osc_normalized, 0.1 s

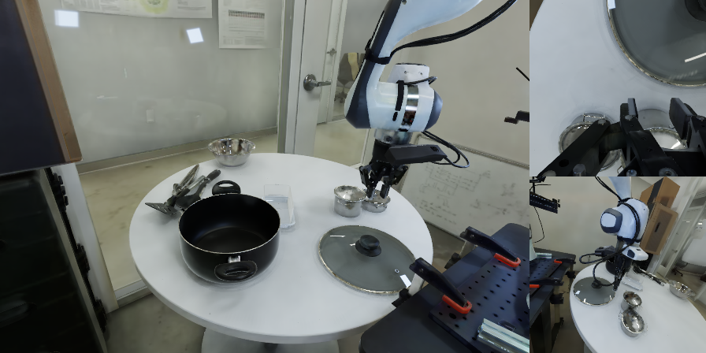R 434 -100 116, 3 -1 -100, 37 93 0, 36. Camera 42 555 515, 73 -51 -45, -56 -83 3

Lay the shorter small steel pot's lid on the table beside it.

[0.045, -0.063, 0.003, -0.002, -0.001, 0.021, 0.18]
